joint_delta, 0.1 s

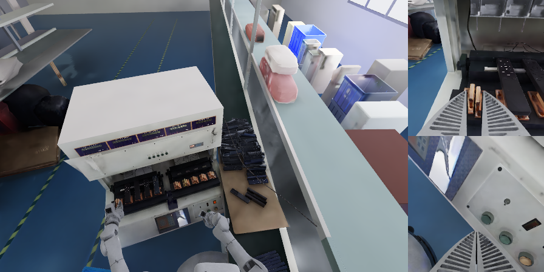R joints -42 0 -36 -79 -44 -45 41, 485 63 -116, 36 30 -88, 89 -40 22, 0. L joints 62 16 -41 -97 -11 38 -17, 500 669 75, 79 34 -52, 40 -92 0, 25. Camera -41 20 1322, 69 4 -72, 4 -100 -2

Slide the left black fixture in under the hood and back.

L500501500501500500500475
